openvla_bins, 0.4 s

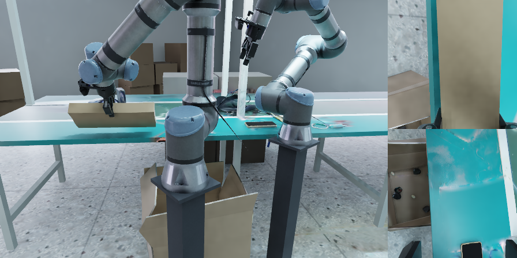R 220 -301 1185, -29 81 50, -2 -53 85, 87. L -363 -80 1176, -4 65 76, -7 -76 64, 50. Camera 432, 1 -95 -31

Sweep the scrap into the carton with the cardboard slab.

128 128 128 128 128 128 255 123 144 133 162 128 131 23
